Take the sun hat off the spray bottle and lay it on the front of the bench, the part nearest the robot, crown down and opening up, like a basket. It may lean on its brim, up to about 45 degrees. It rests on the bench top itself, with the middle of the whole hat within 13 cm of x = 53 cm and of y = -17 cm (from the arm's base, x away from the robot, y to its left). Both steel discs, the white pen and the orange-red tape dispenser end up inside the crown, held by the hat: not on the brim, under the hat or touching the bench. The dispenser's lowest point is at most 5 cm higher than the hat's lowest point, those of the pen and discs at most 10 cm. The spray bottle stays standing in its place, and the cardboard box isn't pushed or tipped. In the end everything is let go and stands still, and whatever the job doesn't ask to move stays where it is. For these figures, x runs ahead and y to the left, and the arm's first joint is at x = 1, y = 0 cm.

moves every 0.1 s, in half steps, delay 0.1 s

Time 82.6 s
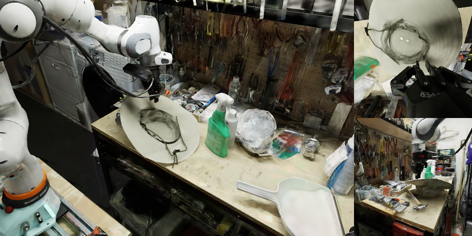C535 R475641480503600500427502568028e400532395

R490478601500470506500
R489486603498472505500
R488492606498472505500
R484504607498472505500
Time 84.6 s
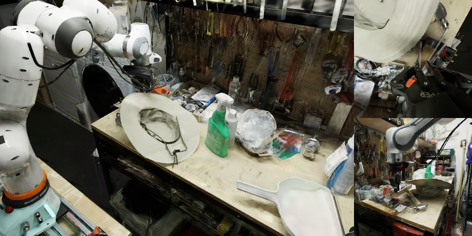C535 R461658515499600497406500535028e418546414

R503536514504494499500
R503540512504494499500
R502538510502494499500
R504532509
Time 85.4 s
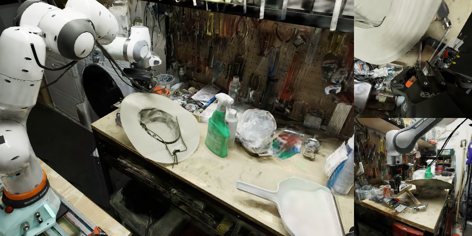C535 R460661515499600497406500534028e419547414

R504520511
R503514507
R502506506
R503500503
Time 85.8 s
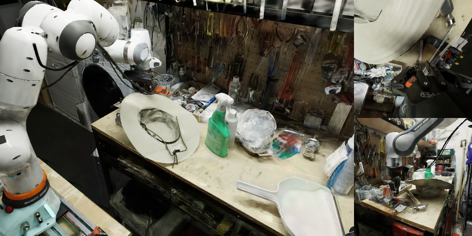C535 R461664516500600498405500532028e419548416

R503496503
R503496501
hold
hold
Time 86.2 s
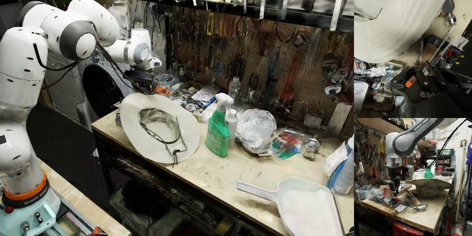C535 R461663517500600499405500532028e420549416

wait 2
R500506500
R503512501
R503516501
R503518503
R504520505
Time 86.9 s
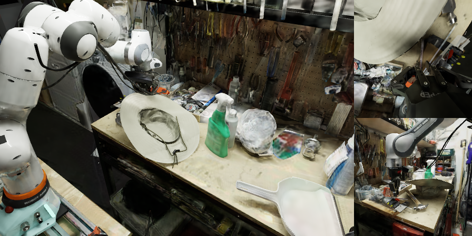C535 R461665516500600498405500532028e420549416

R505518507
R505518507
R503516507
R503514507
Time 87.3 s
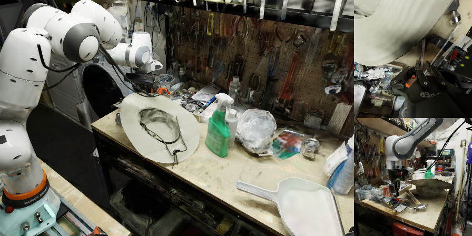C535 R462667516499600498405500532028e421550417

R502514506
R502512506
R502510506
R500510506
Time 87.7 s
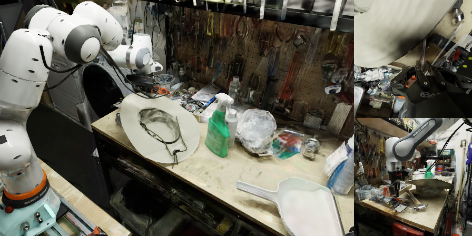C535 R462669517499600498405500532028e422551418

R500510504
R500510504
R501510504
R501512504
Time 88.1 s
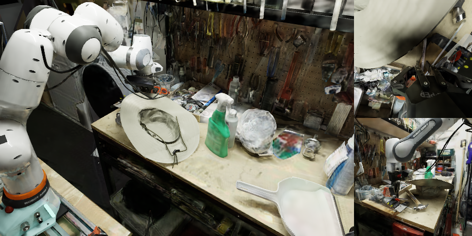C535 R462670517499600498405500531028e422552418

R501516504
R501518504
R501520502
R501524502
R501526502
R499528503
R500500500500500500500
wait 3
R500500500500500500472
R500502500500500500472
R500502500500500500476
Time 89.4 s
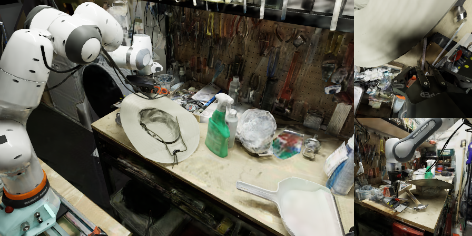C535 R462670517500600498405500531019e422552418

R499502498500500500486
R499504498500500500493
R499504498500500500493
R489500494500500500493
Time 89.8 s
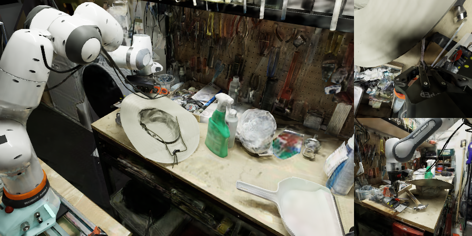C535 R462670517500600498405501531007e422552418

R480496488
R470492484
R459488478
R456472476
R459458478
R469432482
R478410483
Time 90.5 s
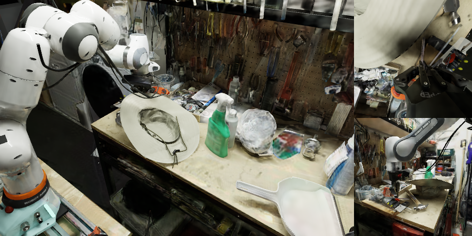C535 R459668516501600498404501529007e420549417

R480424482501506502493
R480446478498506505493
R479470478498504505493
R479486478498504507493
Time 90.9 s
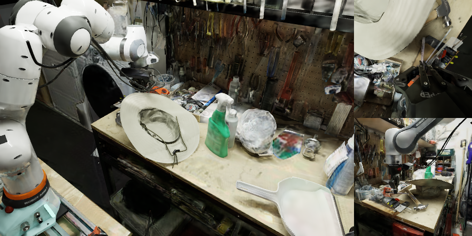C535 R459659517503600499405503530007e416546415

R479490480498504507493
R480488482498504507493
R483486485
R489486487
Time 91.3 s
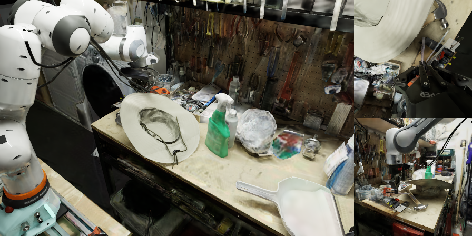C535 R457659515501600498405501531007e416545414

R493490492
R498496494
hold
R503504501
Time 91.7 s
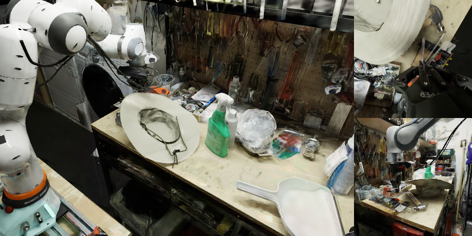C535 R456657514500600498405501532007e415544413

R501504504
R502502506
R502502506
R502502506
R502502506
R502502506
R502502506
R502502506
R502502506
R502502506
R502502506
R501502504
hold
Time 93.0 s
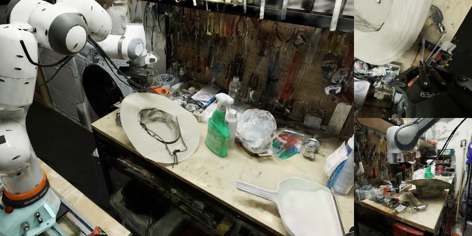C535 R456658514500600498405500532007e415544413

hold
hold
hold
R489472494500514500493
R480446488500528500493
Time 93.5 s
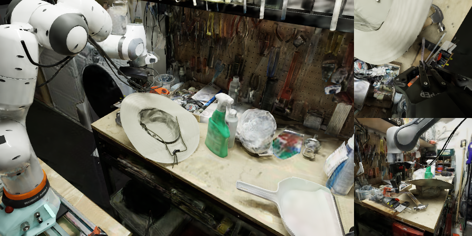C535 R456658514499600498405500532007e415544412

R474422474500542500493
R470406458497550499493
R473402442495556498493
R478406427495560498493
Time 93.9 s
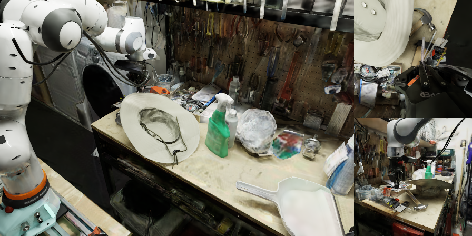C535 R454649514498600500412498548007e411541410

R488418416493560498493
R502426407494562500493
R517440401494562500493
R525448400496564500493
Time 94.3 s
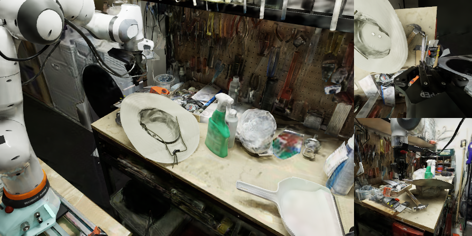C535 R453636507496600499429498570007e404535404

R531462399496564500493
R534470401494564500493
R536480402494564500493
R538486405494562500493
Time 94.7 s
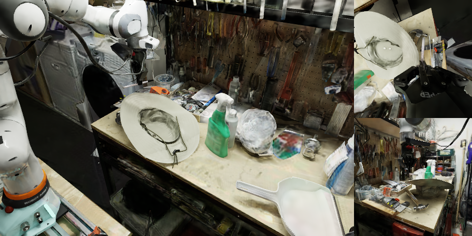C535 R460630495495600499452499588007e399532398

R541494408496562500493
R542500410496564500493
R542508415495564498493
R542514417495564498493
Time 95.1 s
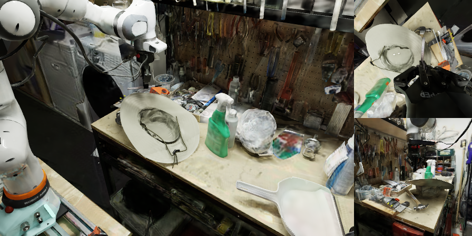C535 R468629484494600498479501598007e398531395

R542520421497562497493
R545526424497562497493
R547532428498564494493
R546540432500564494493
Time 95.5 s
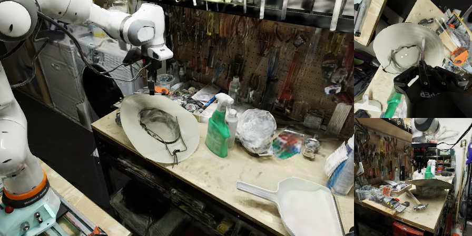C535 R475632474493600497508503600007e399531393

R543550436499564492493
R542556438499562492493
R537566442499562492493
R536574445499562492493
